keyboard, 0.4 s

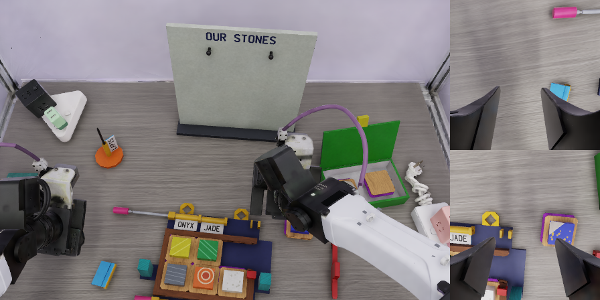R 113 757 362, -2 79 62, 100 6 -4, 73. L -304 771 296, 7 83 56, 99 1 -15, 48. Camera 861, 0 84 54, 100 -1 0

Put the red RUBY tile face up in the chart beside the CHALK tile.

R> d42 w18 q2 L> x1
